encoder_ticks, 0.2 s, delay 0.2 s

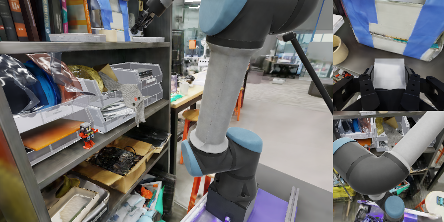R joints -213 -102 84 -92 -48 -62, 536 7 819, 57 43 -70, 59 -81 -1, 50. Camera -145 532 769, 63 -68 -38, -73 -68 0
-378,892,3008,1000,1507,1345,50

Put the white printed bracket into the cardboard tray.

-414,877,2982,1069,1519,1299,10
